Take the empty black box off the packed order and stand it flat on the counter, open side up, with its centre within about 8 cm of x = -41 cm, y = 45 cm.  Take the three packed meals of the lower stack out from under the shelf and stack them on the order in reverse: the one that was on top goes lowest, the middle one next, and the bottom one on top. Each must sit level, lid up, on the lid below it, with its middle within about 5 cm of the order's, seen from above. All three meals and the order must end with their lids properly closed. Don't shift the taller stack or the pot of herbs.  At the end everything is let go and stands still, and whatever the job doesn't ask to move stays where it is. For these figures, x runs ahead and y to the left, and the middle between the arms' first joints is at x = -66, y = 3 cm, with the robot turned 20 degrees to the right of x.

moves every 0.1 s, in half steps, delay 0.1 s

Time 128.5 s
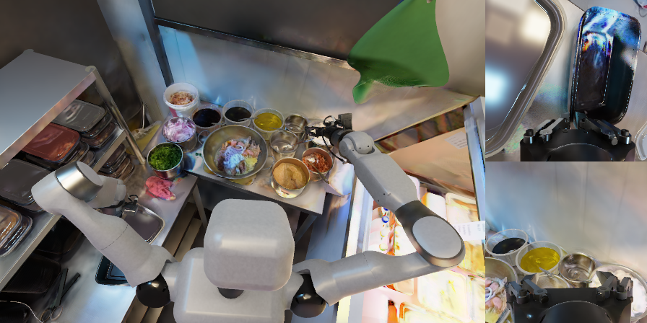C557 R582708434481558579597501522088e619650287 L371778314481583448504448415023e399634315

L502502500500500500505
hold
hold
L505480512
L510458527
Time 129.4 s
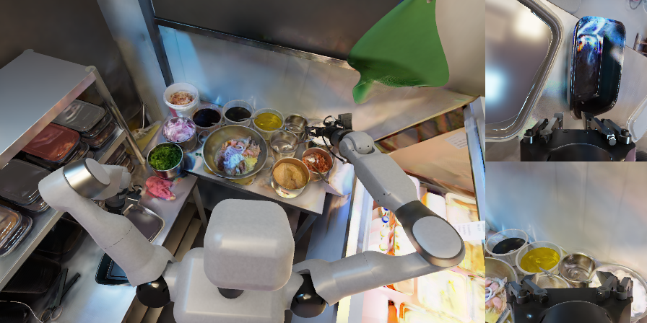C557 R582708434481558579597501522088e619650287 L372764326471578445496441419028e409631320

L496472568481532510500
L492476570481532510500
L492478568483532513500e571522566
L492480568483532513500e573524560
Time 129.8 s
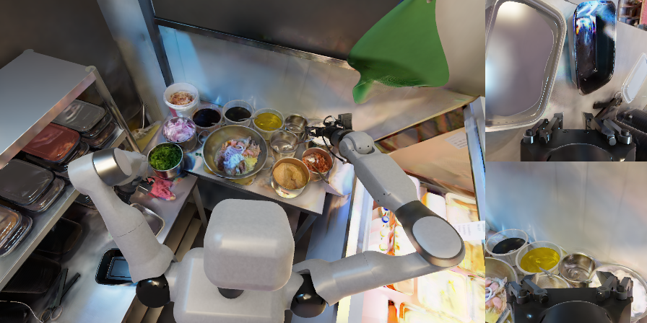C557 R582708434481558579597501522088e619650287 L371760337455569443485432429028e418634329

L492480570481532512500
L492482568481532510500
L492484570481532510500
L492484568481532510500
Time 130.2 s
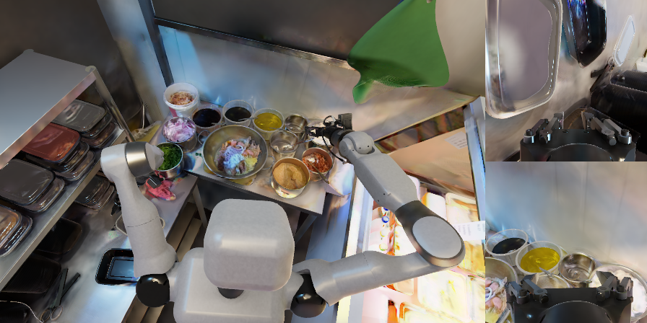C557 R582708434481558579597501522088e619650287 L369755352435555448475420445028e430640340

L492484568483532511500
L495482566483530511500
L495482566481530510500
L493484566481532510500
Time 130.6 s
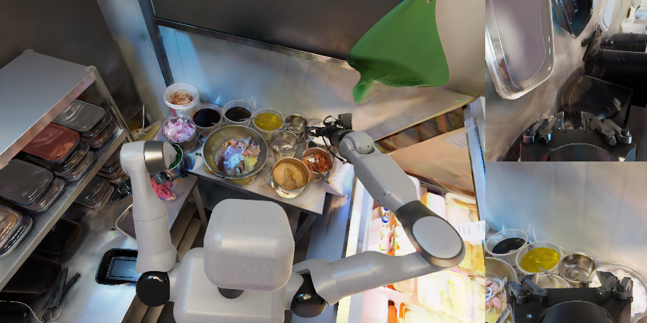C557 R582708434481558579597501522088e619650287 L368752363422545457472413460028e437644345

L491486563481532512500
L491486559483530511500
L495492538490518505500e497512508
L493494532492516505500e490510505
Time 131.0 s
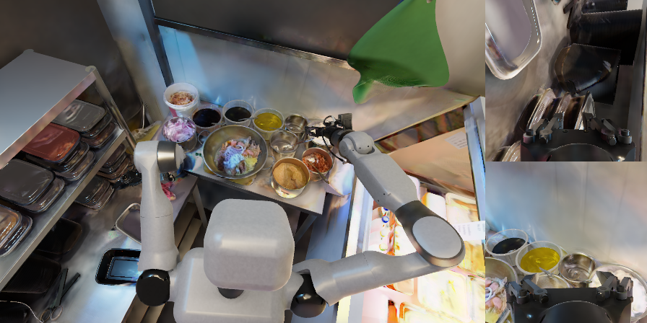C557 R582708434481558579597501522088e619650287 L366749374412535468472407476028e441649349

L489494533489518507500
L491496531488518505500
L494498522492510503500
L493500515496508504500
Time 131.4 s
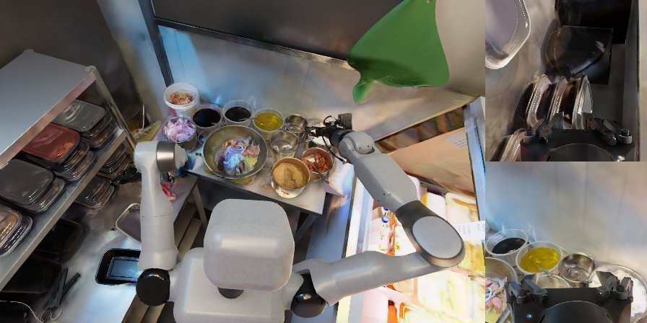C557 R582708434481558579597501522088e619650287 L363748380407529476473405486028e440650350

L489498515494510503500
L487498509494510503500e486502501
L487500507494508503500e484502501
L490502505494508502500
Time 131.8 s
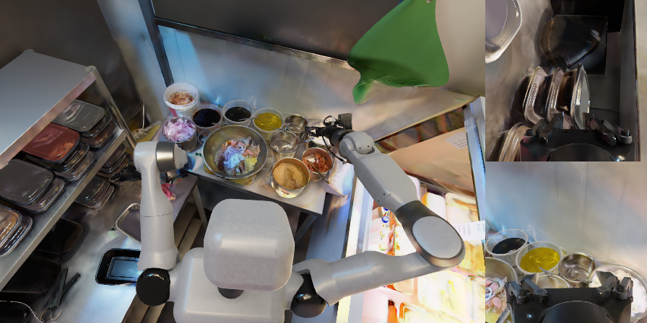C557 R582708434481558579597501522088e619650287 L361748383405526482475404491028e439651350

L489500509494510502500
L490502505496508502500
L494500502
hold
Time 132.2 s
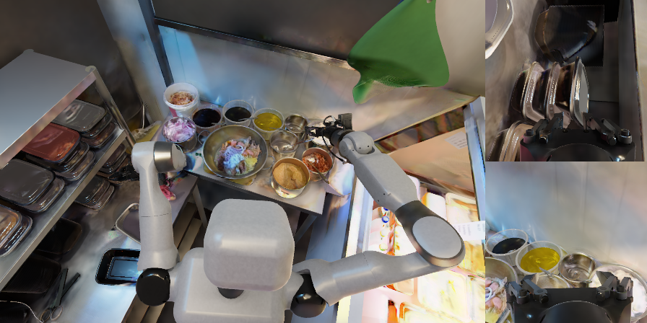C557 R582708434481558579597501522088e619650287 L359748384404525486476403494028e439652350

hold
hold
L484504495498500506500
L471508492497500512500
L463508491497500512500
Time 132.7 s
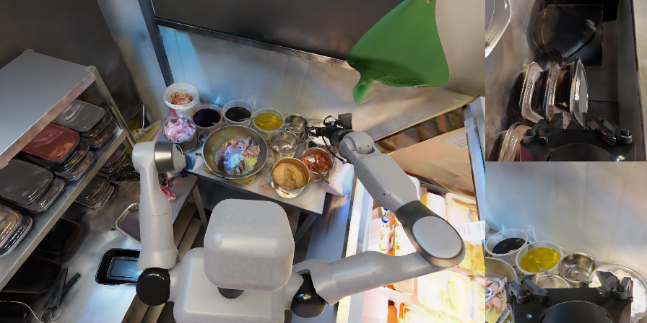C557 R582708434481558579597501522088e619650287 L357749383403521485479402496028e438653351

L462506495499500508500
L470504496
L478504498
L486502501
